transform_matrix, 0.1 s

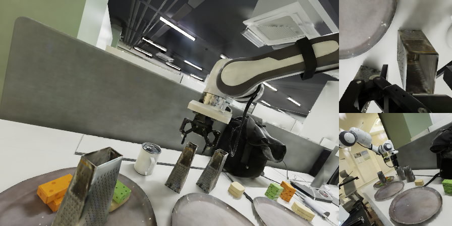R 702 167 169, -2 -1 -100, 71 71 -2, 82. Camera 312 513 346, 88 -45 -16, -37 -86 36
matrix: -0.708 0.706 -0.024 0.702 0.706 0.708 -0.009 0.167 0.011 -0.024 -1.000 0.169; gripper: 0.082

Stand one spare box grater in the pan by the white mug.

matrix: -0.707 0.707 0.002 0.707 0.707 0.707 -0.001 0.168 -0.002 0.000 -1.000 0.159
